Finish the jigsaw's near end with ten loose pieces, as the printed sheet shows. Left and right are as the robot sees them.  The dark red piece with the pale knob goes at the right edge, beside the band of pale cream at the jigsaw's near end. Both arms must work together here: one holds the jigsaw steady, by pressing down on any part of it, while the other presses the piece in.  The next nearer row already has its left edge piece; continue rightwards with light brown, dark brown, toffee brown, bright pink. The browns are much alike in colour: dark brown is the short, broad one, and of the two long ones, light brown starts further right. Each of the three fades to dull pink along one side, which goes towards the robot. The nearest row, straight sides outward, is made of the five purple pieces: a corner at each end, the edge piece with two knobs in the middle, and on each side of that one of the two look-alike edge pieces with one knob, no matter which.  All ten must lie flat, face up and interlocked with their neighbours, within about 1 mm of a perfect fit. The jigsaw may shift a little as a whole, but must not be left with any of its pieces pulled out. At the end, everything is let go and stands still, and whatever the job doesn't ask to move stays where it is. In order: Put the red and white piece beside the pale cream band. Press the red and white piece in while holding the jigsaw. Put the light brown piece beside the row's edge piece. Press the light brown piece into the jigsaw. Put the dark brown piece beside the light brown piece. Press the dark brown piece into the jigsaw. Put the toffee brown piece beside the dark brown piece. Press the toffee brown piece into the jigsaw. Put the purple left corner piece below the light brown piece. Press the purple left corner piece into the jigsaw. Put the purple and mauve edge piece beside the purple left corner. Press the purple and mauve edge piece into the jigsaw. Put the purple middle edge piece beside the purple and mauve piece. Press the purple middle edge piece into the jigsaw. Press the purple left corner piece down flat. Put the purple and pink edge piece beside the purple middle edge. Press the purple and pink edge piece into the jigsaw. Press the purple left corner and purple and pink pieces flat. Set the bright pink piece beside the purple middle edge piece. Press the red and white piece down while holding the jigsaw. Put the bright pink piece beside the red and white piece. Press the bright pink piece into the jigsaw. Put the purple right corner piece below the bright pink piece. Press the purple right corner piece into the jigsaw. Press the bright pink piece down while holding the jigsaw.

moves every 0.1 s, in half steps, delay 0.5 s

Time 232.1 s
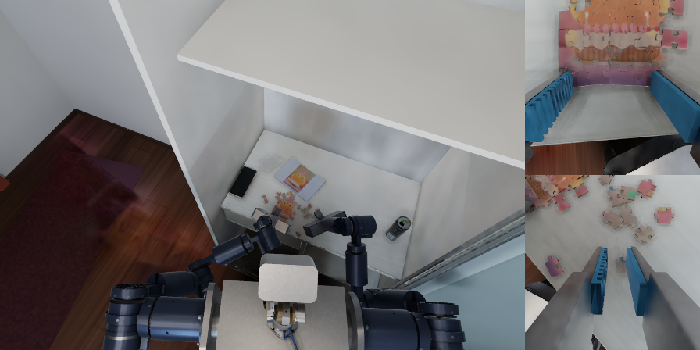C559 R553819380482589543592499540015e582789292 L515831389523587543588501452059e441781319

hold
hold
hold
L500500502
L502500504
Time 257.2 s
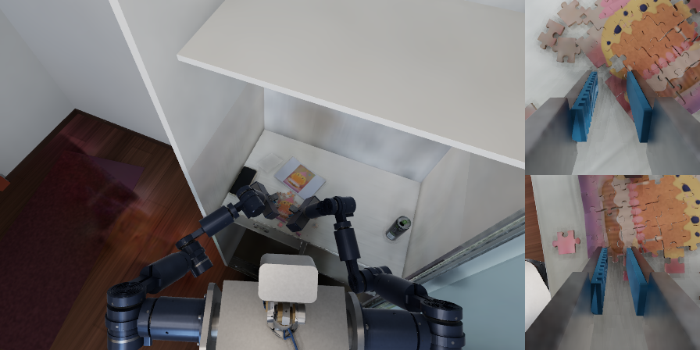C559 R527830389459588523560506580015e581780308 L514830406542588525543505410022e432768338

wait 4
R500502500
hold
hold
hold
R500500500502496500500
R502500502502490500500
R502502502500488500500
R500500502500488500500
R500498502500488500500
R502498504500488500500
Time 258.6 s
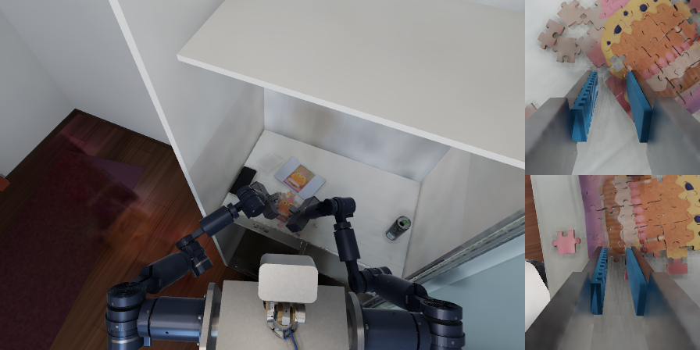C559 R527830389459588523559506580015e582780308 L514830406542588525543505410022e432768338

R502500504
hold
hold
hold
hold
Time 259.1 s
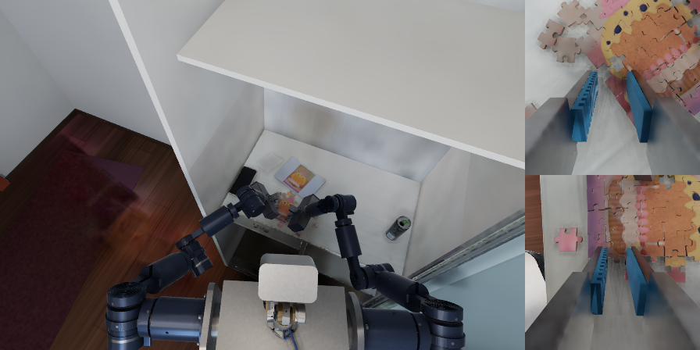C559 R526830389456588519550506586015e583779310 L514830406542588525543505410022e432768338

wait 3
R498492504502500502500 L504494504502500498500
R497486510504500502500 L506486508
R482482497508500497500 L486480495498492496500
R465478484510500493500 L465474482494484496500
R451486479506500494500 L440478468494474496500
R442496476 L423480459496466496500
R457504481 L415484451496464500500
R473508488500500496500 L415490451498464502500
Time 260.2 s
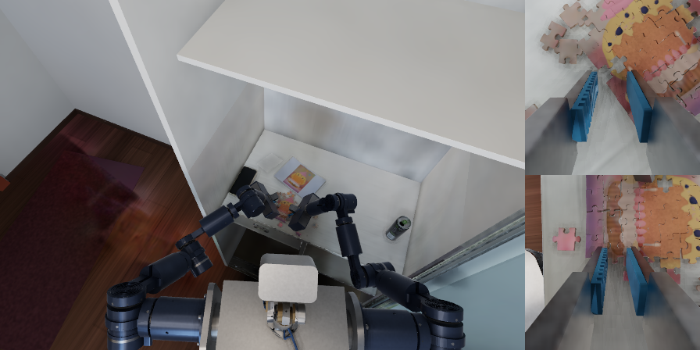C559 R526829390456588520549505587015e583778311 L513829406542587525544505410022e431769337

R490508493 L417484453500466500500
R498506498502498500500 L419480453500466500500
R500504500 L435482462498472500500
Re514502507 L452486473498480500500
Re515500509 L465492480500486500500
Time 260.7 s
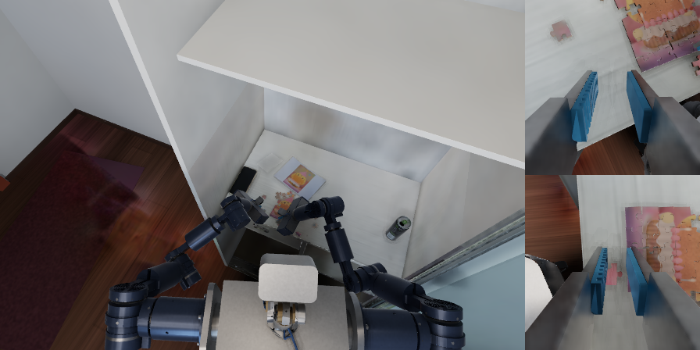C559 R515827385460589523550500586015e577778308 L495822396536587533568500427022e420781329

L473494486500488500500
L486498493500494500500
hold
hold
hold
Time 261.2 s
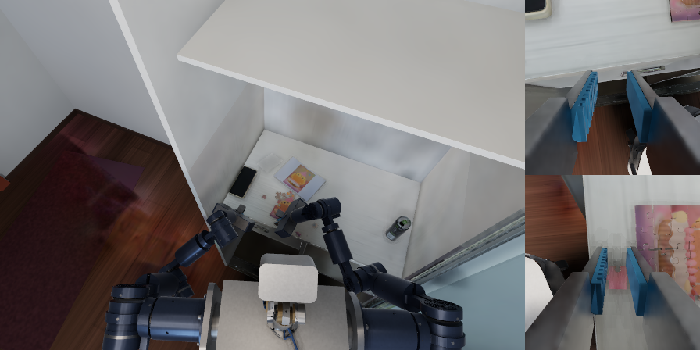C559 R514828384460589523550500587015e577778307 L477818386526588540585499447022e414789319

hold
R498508502500500502500
R498514502
R500510502498500502500
R500506502
R500504500
R500502500
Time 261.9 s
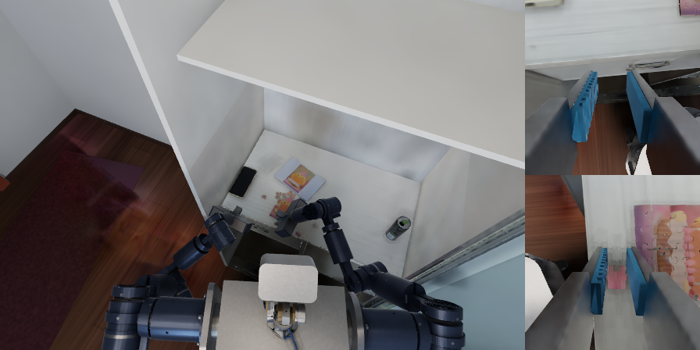C559 R514829384460589523550500587015e578778308 L474818385524588541587499450022e413790317

hold
hold
hold
hold
R500500500500500500485
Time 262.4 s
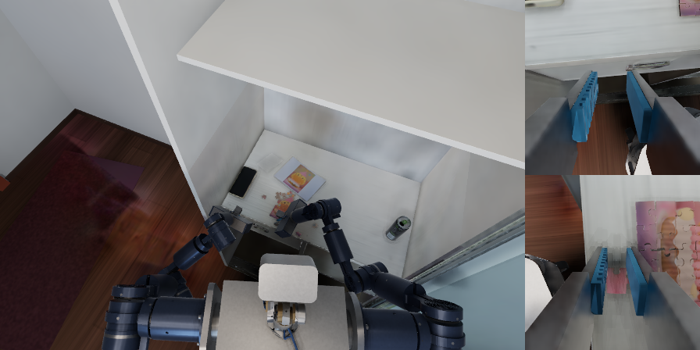C559 R513831384459588523549501587015e578778308 L474818385524588541587499450022e413790317

R498500500500500500485
R500500500500500500493
R500500500500500500493
R500500500500500500493
hold
R498492504502500502493
R497484508
R513482513
R527478516500498500493
R539486518500496500493
R545496521500496498493
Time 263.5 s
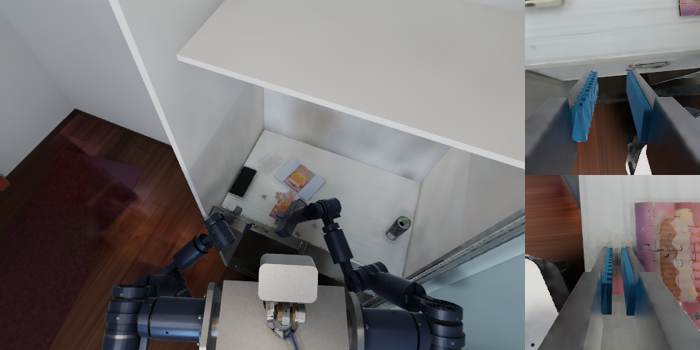C559 R513830385459588523549501587007e578778308 L474818385524588541587499450022e413790317

R535504518
R521508511498500498493
R510508503
R502506502
hold
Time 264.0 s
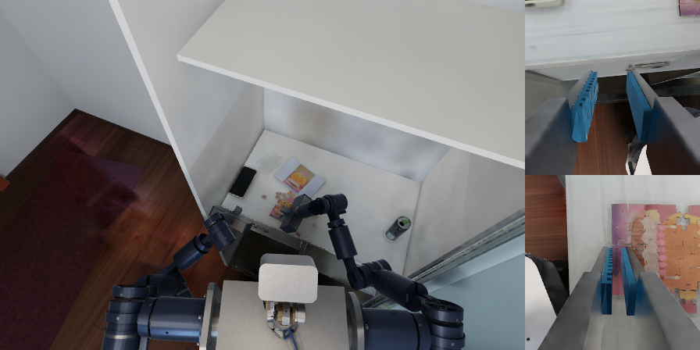C559 R519826389458588523548500588007e581777311 L474818385524588541587499450022e413790317

hold
hold
hold
R502502500
R504506500
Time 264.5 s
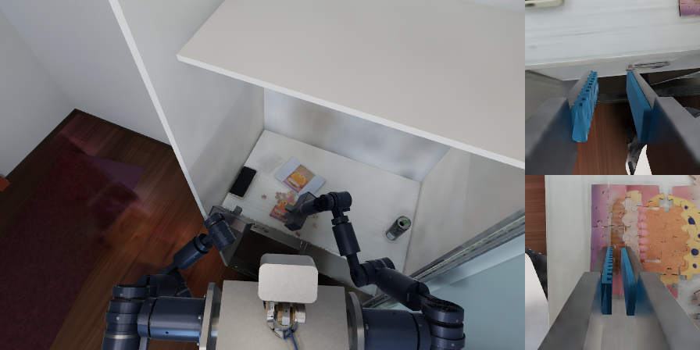C559 R523828390459589521547501588007e583777313 L474818385524588541587499450022e413790317

R504506500
R502504500
hold
hold
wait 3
R500502500
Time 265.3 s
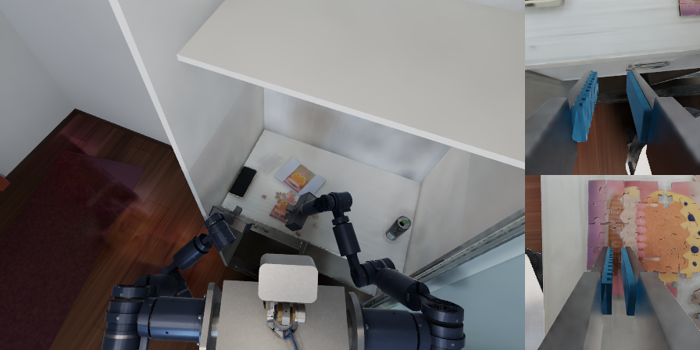C559 R524829390459589521547501588007e583777313 L474818385524588541587499450022e413790317

hold
hold
hold
hold
R500500498
R500502498
hold
hold
hold
hold
R500500500498500500514
R500498500498502500509
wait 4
R500494504502500500500
R498490506
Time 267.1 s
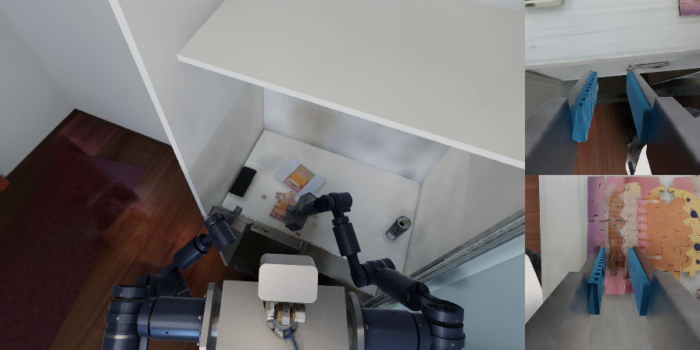C559 R524830390459589521548501588017e583777313 L474818385524588541587499450022e413790317

R499494488494500504500
R498498470488500507500
R501504480492502503500
R502508494
R500504498
hold
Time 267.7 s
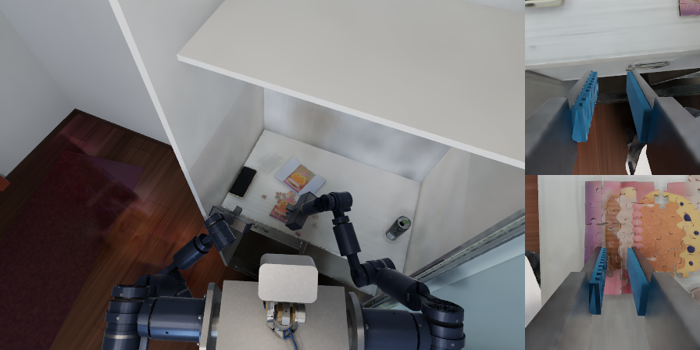C559 R524828391458588521548501588016e584777313 L474818385524588541587499450022e413790317

hold
hold
R500502500
R502504500
hold
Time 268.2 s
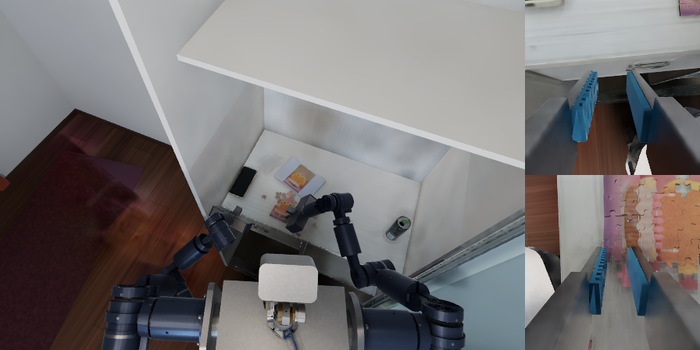C559 R524829387457589517548507587016e584778312 L474818385524588541587499450022e413790317

R500502500
R500504498
R500504498
hold
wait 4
R500502500
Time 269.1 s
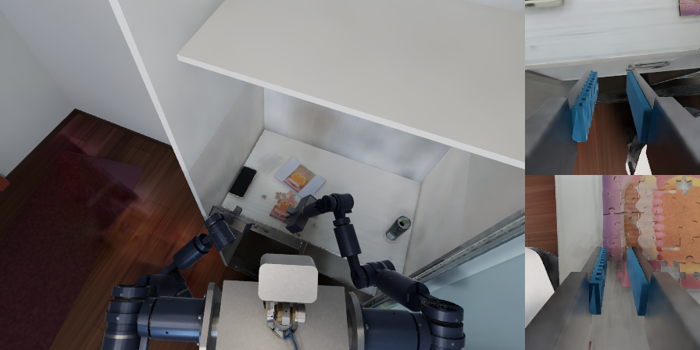C559 R524830387457588517548507587016e584778312 L474818385524588541587499450022e413790317

hold
hold
hold
hold
R500502502
hold
R500500504
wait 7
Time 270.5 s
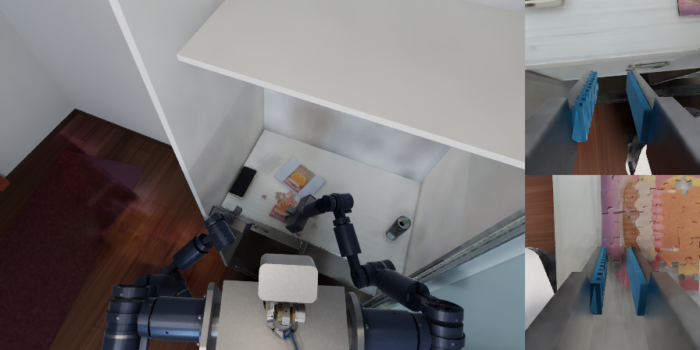C559 R524830387457588517548507587016e584778312 L474818385524588541587499450022e413790317

hold
hold
R498494504502500502500
R497488510504500502500
R500474502500500500500
R503464490
R502478494
R500494500
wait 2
R504496500502498500500e492500497
R518486497506496500500e473508478
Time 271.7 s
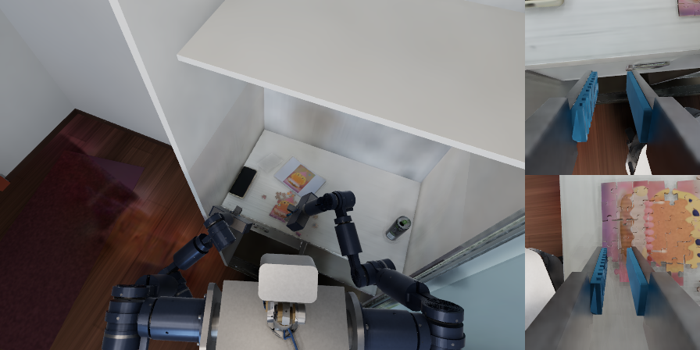C559 R524825388456588518548506587016e583777312 L474818385524588541587499450022e413790317

R541484489508496499500e453514459
R569498478506500498500e447514449
R580514467500504496500e453510453
R560516472496506496500e470504470
R523510487e489502489
R504502498
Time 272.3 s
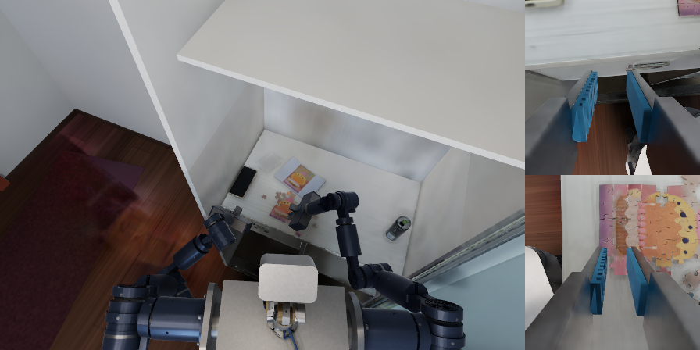C559 R528822388456588520546502589016e580778310 L474818385524588541587499450022e413790317

hold
hold
hold
R500514498
R498530498
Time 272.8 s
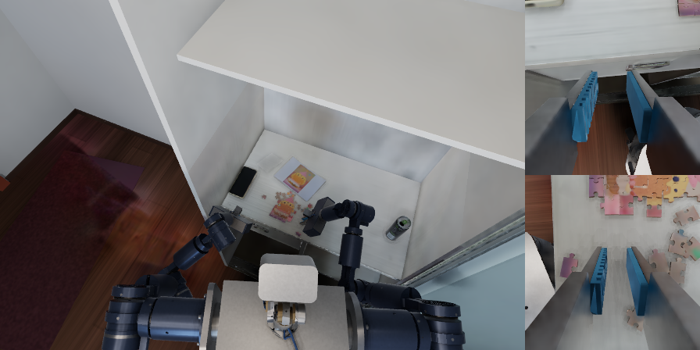C559 R541824382459589521548501588016e572780301 L474818385524588541587499450022e413790317

R500520500
Re512506501
Re512506501
hold
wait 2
R487494485502508500500
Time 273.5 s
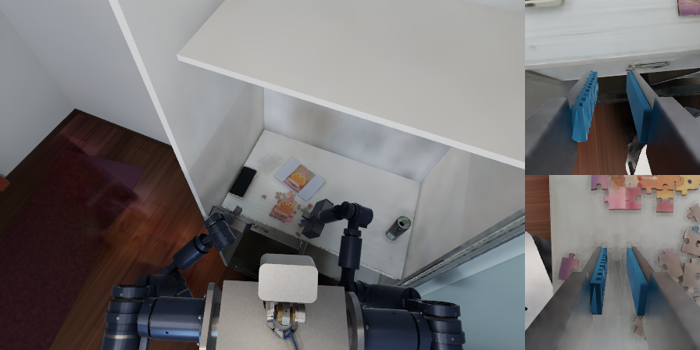C559 R541828382459589521548502588016e572781300 L474818385524588541587499450022e413790317

R476488471502520500500
R470494468502526500500
R466498470504528500500e492520440
R477506481504518502500e518524463
R489512491504508500500
R498510496500504500500
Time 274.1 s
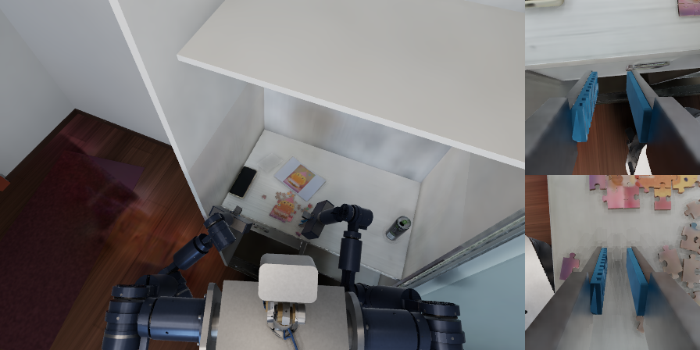C559 R540827380460589524553501585016e572782297 L474818385524588541587499450022e413790317

R500508498498498500500e525510510
Re525510510
hold
hold
hold
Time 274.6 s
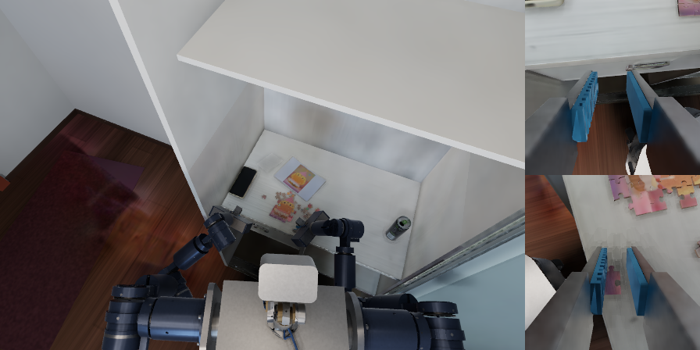C559 R534828375465588533567499575016e570786286 L474818385524588541587499450022e413790317

R498502496500498500500
R498502494500496502500
R498502496
hold
Re516506505
Re516506507
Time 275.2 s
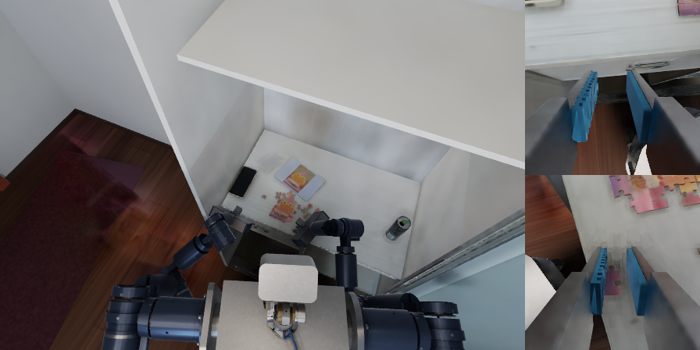C559 R534828375465588532566499575016e573787287 L474818385524588541587499450022e413790317

hold
hold
hold
hold
R500504498498498500500
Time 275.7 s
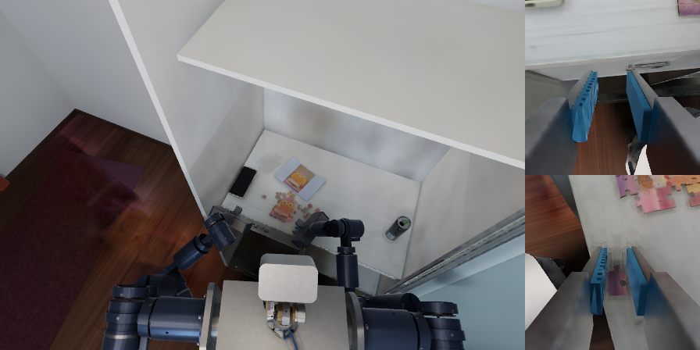C559 R533829374463587532565500576016e574788287 L474818385524588541587499450022e413790317

R502508498498496500500
R502506498498496500500
R502506498
R502504500
R500502500500498498500e514504507
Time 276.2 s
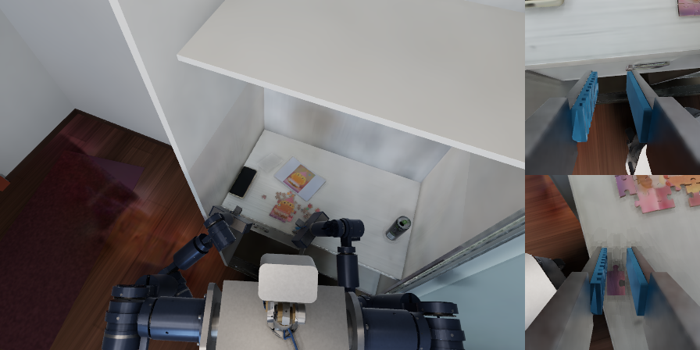C559 R533829374463587531565500576016e575788287 L474818385524588541587499450022e413790317

Re514504507
hold
hold
hold
hold
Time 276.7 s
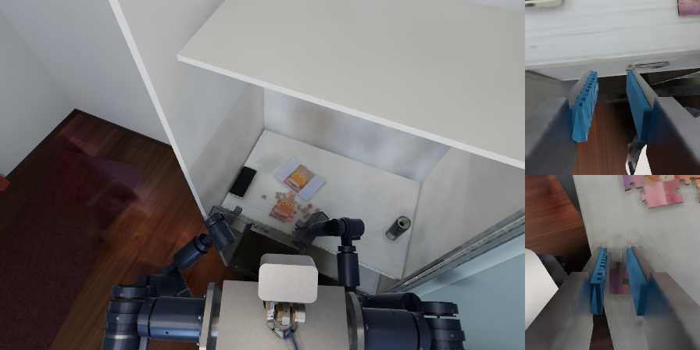C559 R533830373462588529563501578016e576788288 L474818385524588541587499450022e413790317

hold
hold
R502502500
hold
R500502500
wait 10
R500500500500500500484
R500500500500500500484
R500500500500500500494
R500500500500500500494
R500500500500500500494
hold
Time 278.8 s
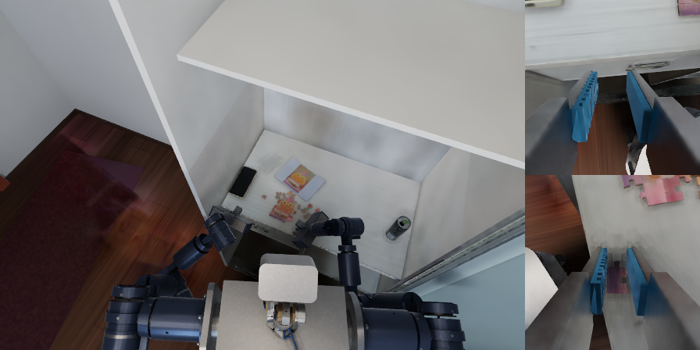C559 R534831374463588529562500578011e578789289 L474818385524588541587499450022e413790317

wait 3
R500492506
R499486510504500502494
R483478521502492502494
R470472530498486500494
R458482541498480500494
R451494549500476498494
R460502537500486498494
R473506524502494500494
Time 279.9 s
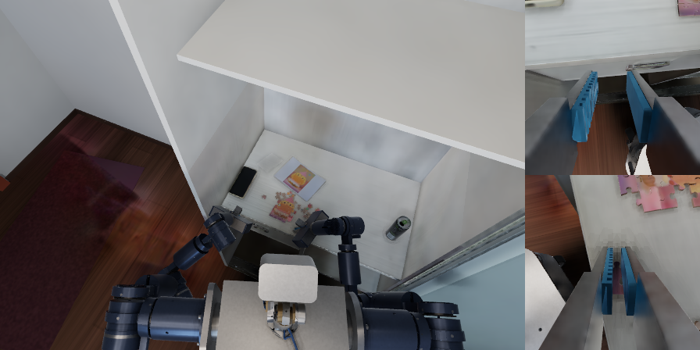C559 R533829375462588529561500579007e577788291 L474818385524588541587499450022e413790317

R489508511e513496515
R498506504500498500494e519502511
R500502502
hold
hold
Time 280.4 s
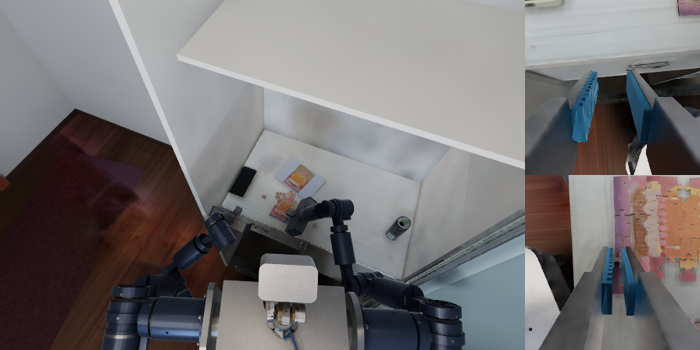C559 R523827384459588522548500588007e575779304 L474818385524588541587499450022e413790317

hold
R500502504500498500494
R503506508498496500494
R503504508
R500502506
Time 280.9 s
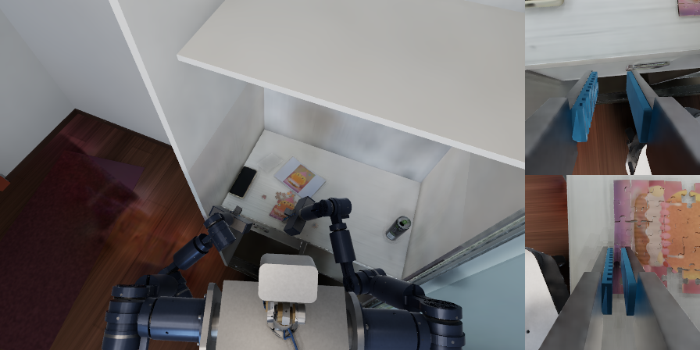C559 R522828385458588522547500588007e577779306 L474818385524588541587499450022e413790317

hold
R500500502
hold
Re508498507
Re508498507
hold
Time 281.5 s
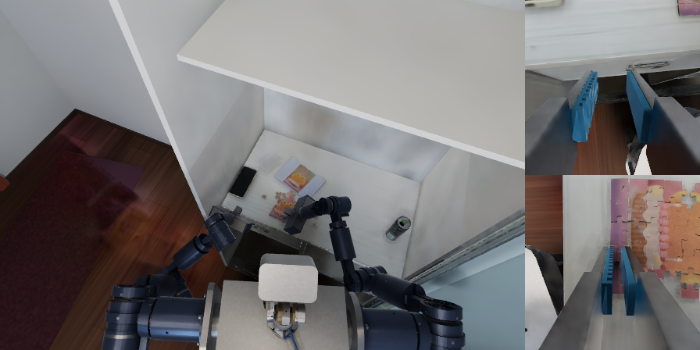C559 R522829386458589520545501589007e577778308 L474818385524588541587499450022e413790317

hold
hold
hold
R502502500498500498494
hold
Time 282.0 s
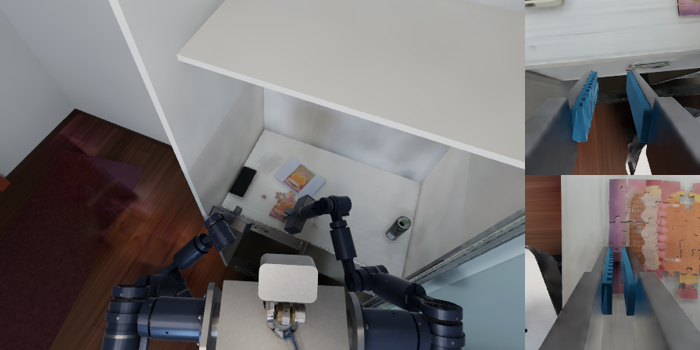C559 R522829387458588520545501589007e578778308 L474818385524588541587499450022e413790317

hold
hold
hold
hold
R500502500500502500494
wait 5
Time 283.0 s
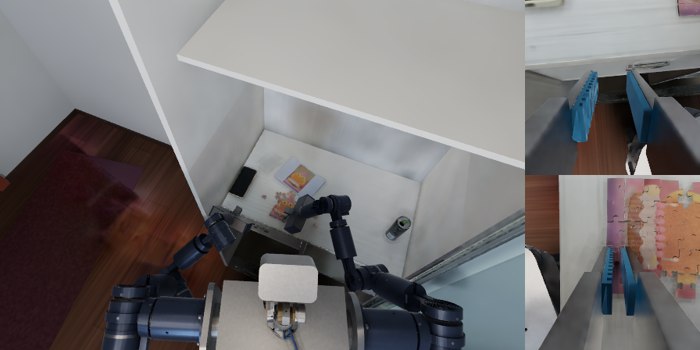C559 R522829387459589520546501589007e578778309 L474818385524588541587499450022e413790317

R500500500500502500514
R500500500500502500509
hold
hold
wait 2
R500494502
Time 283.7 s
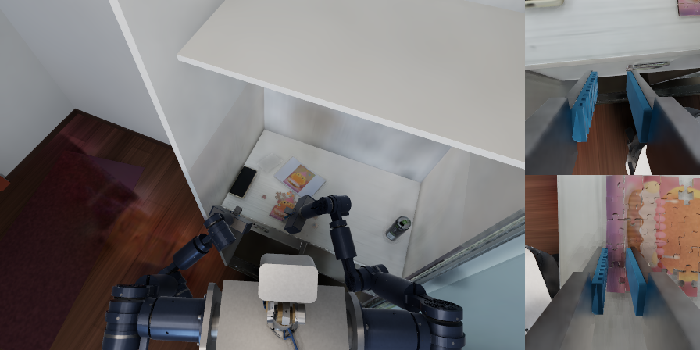C559 R522829387459589520547501589016e578778309 L474818385524588541587499450022e413790317

R498488506
R495494488494500502500
R492498472488500505500
R495504482492500504500
R500506494
R502504498
hold
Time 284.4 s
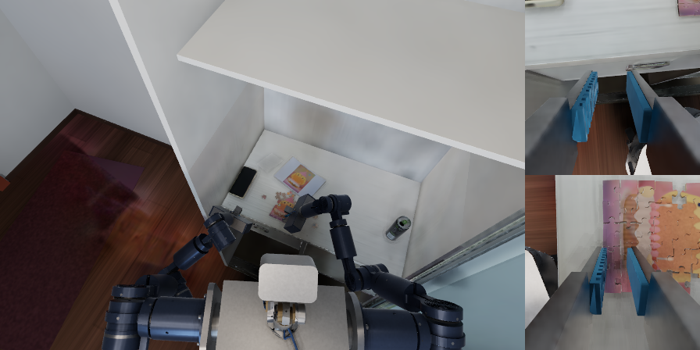C559 R522828387459589520547502588016e578777309 L474818385524588541587499450022e413790317

hold
hold
R500502500
R500504498
R500506498
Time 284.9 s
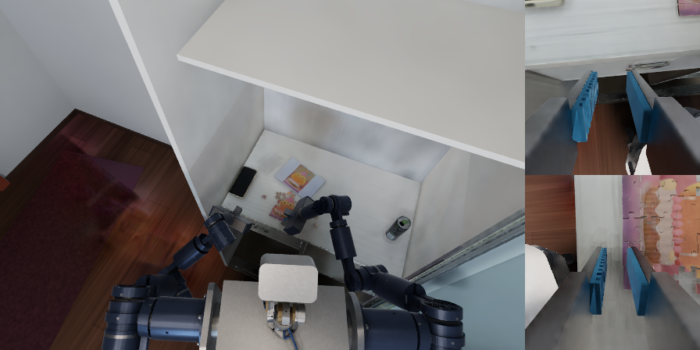C559 R521829384457589516546507588016e578777309 L474818385524588541587499450022e413790317

R500506500
R500504500
R502504498
hold
hold
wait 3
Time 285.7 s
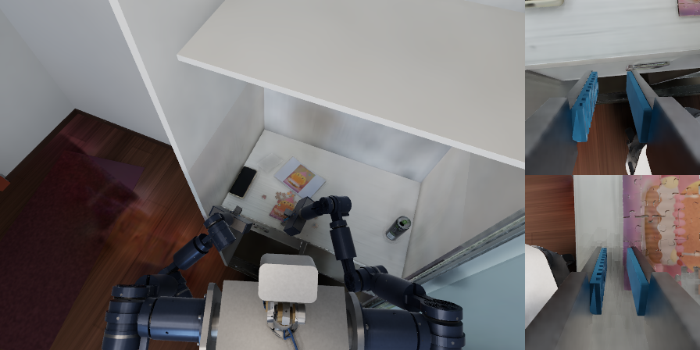C559 R521830384457589516547507588016e578778308 L474818385524588541587499450022e413790317

hold
hold
hold
hold
R500502500
hold
hold
R498500498500498500500
R498502496
R498502496500496500500
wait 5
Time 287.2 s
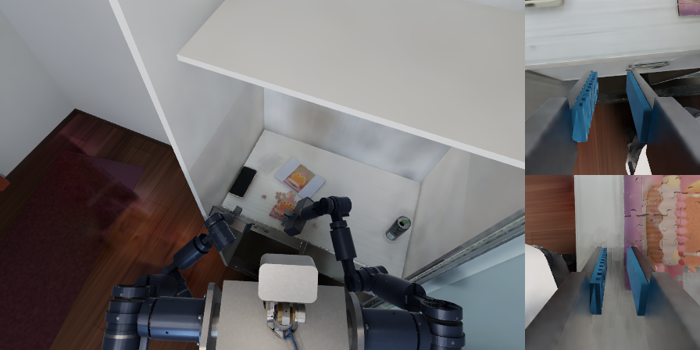C559 R521830383456588516546507589016e578778308 L474818385524588541587499450022e413790317

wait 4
R498494504
R497486508502498500500
R498472500
R501460492498500500500
R502476496
R500494500
hold
hold
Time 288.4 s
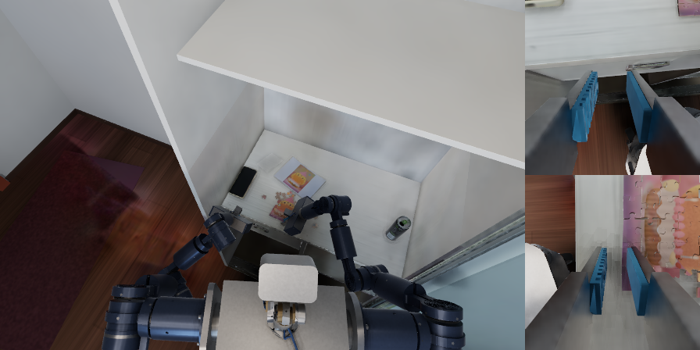C559 R521828384456589515544506589016e578777309 L474818385524588541587499450022e413790317

R506496500e496502494
R526492498504498500500e487510481
R554492493508498499500e478518463
R573500483506502500500e473520456
R577508479504504498500e475516459
R555512480500504496500e484508475
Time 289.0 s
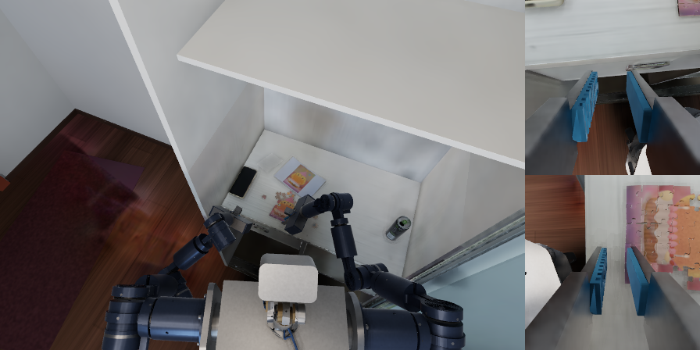C559 R522824383456589515544507589016e577777309 L474818385524588541587499450022e413790317

R521506491e493502490
R504500498
hold
hold
hold
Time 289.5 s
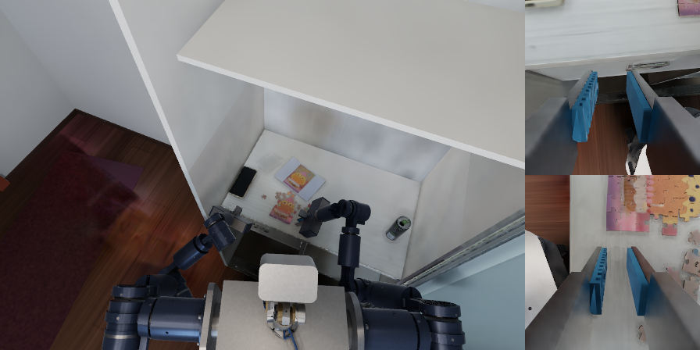C559 R537824380458589519545502589016e572780301 L474818385524588541587499450022e413790317

R500510500
R500520500
R500518500
R500514500502498500500e524512500
R500506500e522512503
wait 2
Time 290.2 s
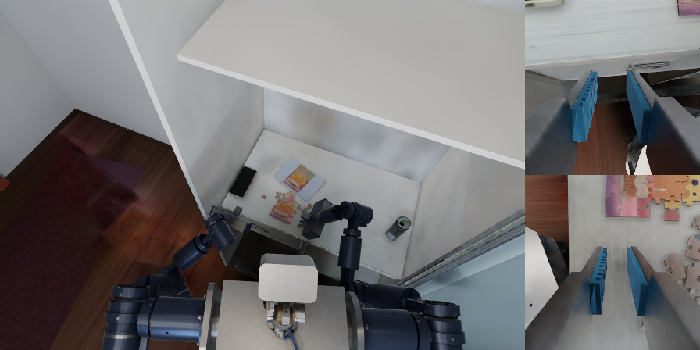C559 R539825379458589519545502589016e572781300 L474818385524588541587499450022e413790317

hold
R492494501500512500500
R484486499502522498500
R476482496502532498500
R470480496500540500500e480502467
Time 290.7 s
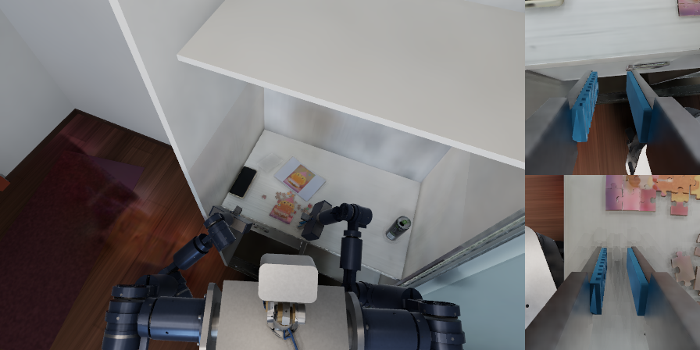C559 R539828379458589519544502590016e574783299 L474818385524588541587499450022e413790317

R476484496500534500500e497506480
R482486497500524500500
R486490499500518500500
R490492499500514500500
R496496498498506500500e518508507
Re525510512
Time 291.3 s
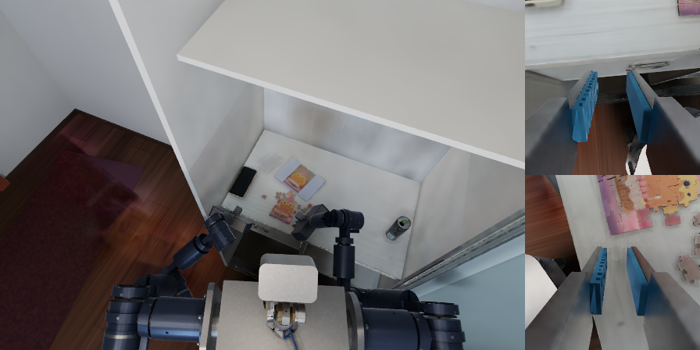C559 R533823379465589530567501574016e568782293 L474818385524588541587499450022e413790317

hold
hold
hold
hold
hold
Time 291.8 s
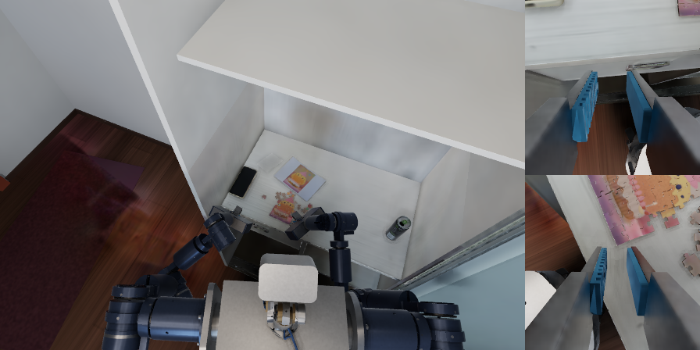C559 R530821378470589534577501564016e567782291 L474818385524588541587499450022e413790317

L519504509
L537510520500498502500
L558514532
L573520541500496500500
L579520545
L577522543
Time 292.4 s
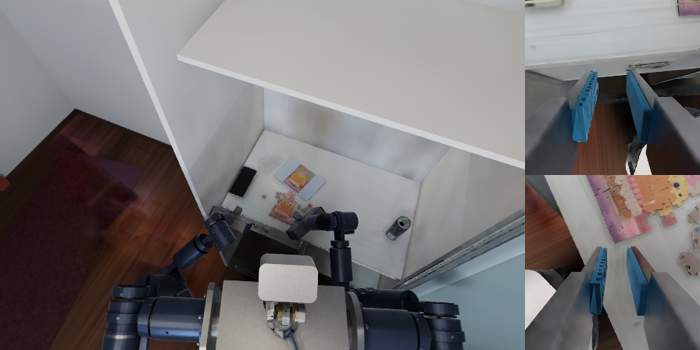C559 R531821379470589534576501564016e569783292 L474818385524588541587499450022e413790317

L565514538e549472517
L552510533500502498500e537474518
L536516524
L521518515500502498500
L510512505
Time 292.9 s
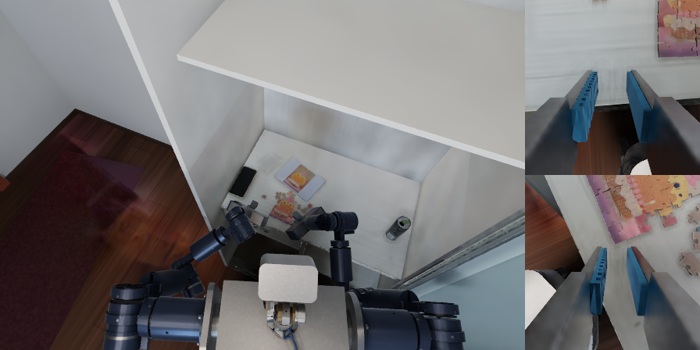C559 R531821379470589534576501564016e569783292 L492824395523588541588500452022e426785323

L504508500500498500500
hold
hold
hold
hold
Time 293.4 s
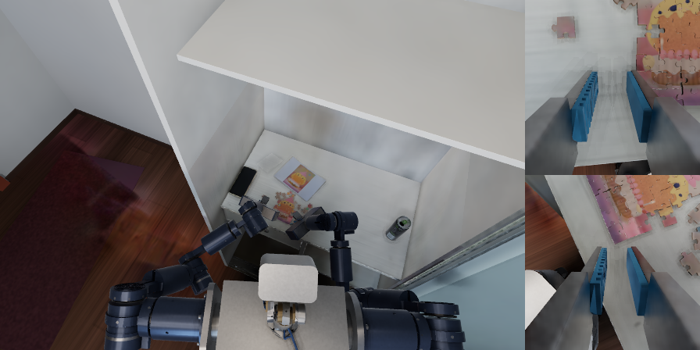C559 R531821379470589534576501564016e569783292 L503828401524588541587499452022e433779326

L498502504
L498506506502500502500
L500504504
L500502502
hold
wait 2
